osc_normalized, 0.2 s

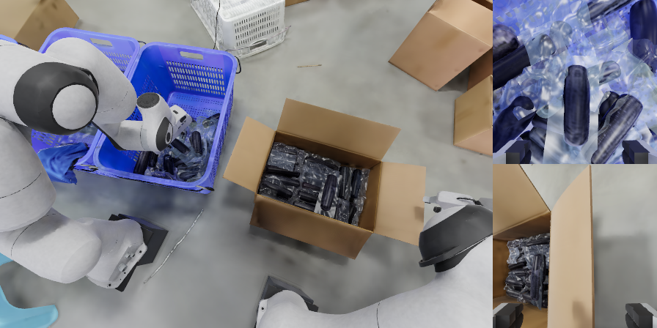R 495 -631 289, 10 60 -80, 4 -80 -59, 78. L 426 330 171, 1 0 -100, 96 -29 1, 70. Camera 154 -103 1036, 31 12 -94, 38 -93 0

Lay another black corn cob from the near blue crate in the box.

[0.000, 0.000, 0.000, 0.000, 0.000, 0.000, -1.00, 0.000, 0.001, -0.009, 0.000, 0.004, 0.010, -0.80]
